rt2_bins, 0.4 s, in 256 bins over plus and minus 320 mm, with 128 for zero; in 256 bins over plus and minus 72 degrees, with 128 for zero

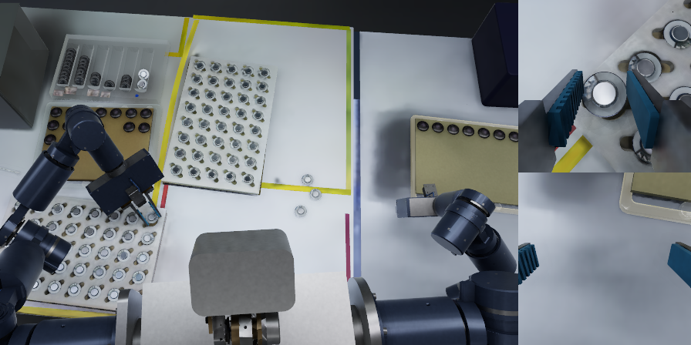R 308 -429 56, 29 0 -96, -2 -100 0, 91. L 330 235 40, -46 -33 -83, -57 82 -1, 30. Camera -47 -12 1155, 40 -2 -92, -6 -100 0

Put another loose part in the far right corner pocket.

0 128 128 128 128 128 128 1 128 130 122 128 128 128 223
